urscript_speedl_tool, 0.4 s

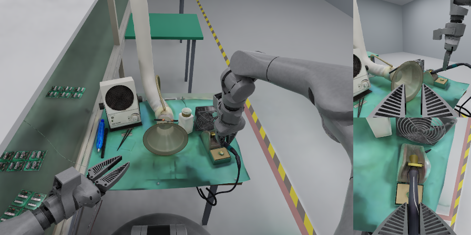R 210 697 605, 10 98 19, 93 -15 33, 19. L -156 624 448, 63 14 77, 77 0 -63, 29. Camera 816, 2 68 73, 100 -3 0

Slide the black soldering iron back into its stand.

speedl(in_tool([0.011, -0.001, 0.010, 0.00, 0.00, 0.00]), a=5) # right
rq_move(255) # right
speedl(in_tool([0.000, 0.000, 0.000, 0.00, 0.00, 0.00]), a=5) # left
rq_move(190) # left
